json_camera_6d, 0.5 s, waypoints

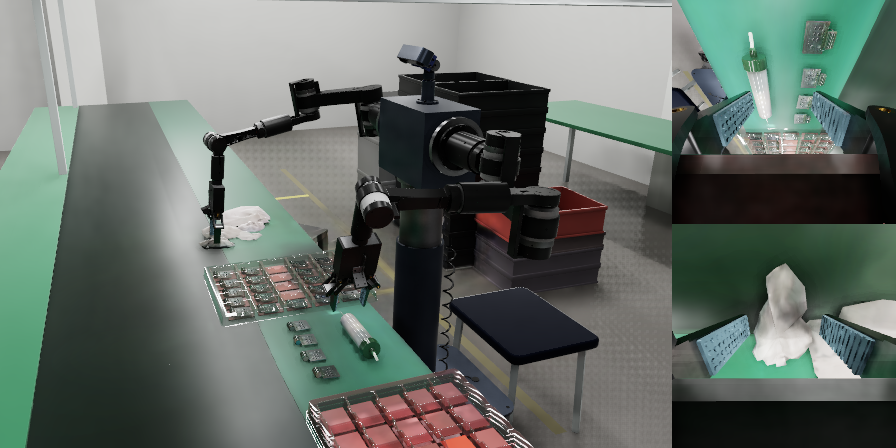R -443 52 2270, -10 95 31, -35 -32 88, 77. L 29 193 1501, -12 76 63, -94 12 -32, 67. Camera 859, 0 -94 -34
{"right": {"position": [-0.443, 0.052, 2.270], "rotation": [-0.931, 0.023, -0.363, -0.351, -0.322, 0.879], "gripper": 0.077}, "left": {"position": [0.029, 0.193, 1.501], "rotation": [0.318, 0.633, -0.706, -0.941, 0.120, -0.316], "gripper": 0.067}}

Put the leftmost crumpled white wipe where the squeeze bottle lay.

{"right": {"position": [-0.442, 0.064, 2.269], "rotation": [-0.934, 0.020, -0.356, -0.343, -0.323, 0.882], "gripper": 0.079}, "left": {"position": [0.029, 0.193, 1.501], "rotation": [0.317, 0.634, -0.705, -0.941, 0.120, -0.316], "gripper": 0.068}}
